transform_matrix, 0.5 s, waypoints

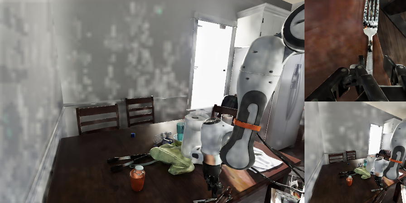R 308 -50 51, -10 -10 -99, -71 70 0, 37. Camera 185 571 588, 60 -77 -22, -79 -62 3
matrix: -0.693 -0.714 -0.098 0.308 -0.707 0.700 -0.102 -0.050 0.141 -0.001 -0.990 0.051; gripper: 0.037

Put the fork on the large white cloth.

matrix: -0.687 -0.720 -0.097 0.302 -0.713 0.694 -0.103 -0.055 0.141 -0.002 -0.990 0.019; gripper: 0.036
